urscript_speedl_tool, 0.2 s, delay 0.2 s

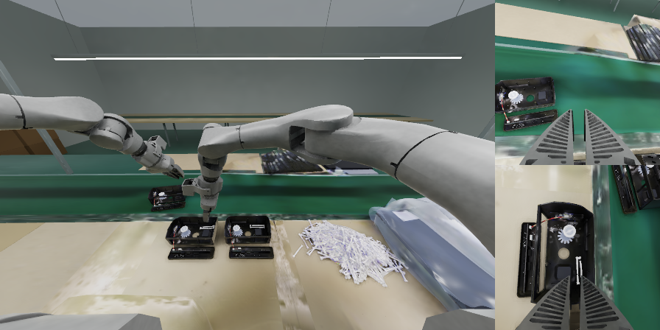R -183 500 456, -21 97 12, -1 -13 99, 14. L -333 368 596, 15 81 57, 98 -17 -3, 19. Base. Camera 595, 0 46 89, 100 0 0

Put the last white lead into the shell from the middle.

speedl(in_tool([-0.006, -0.003, -0.004, 0.01, -0.01, 0.00]), a=5) # right
rq_move(223) # right
speedl(in_tool([0.000, 0.000, 0.000, 0.00, 0.00, 0.00]), a=5) # left
rq_move(212) # left
set_base([0.000, 0.000, 0.00])
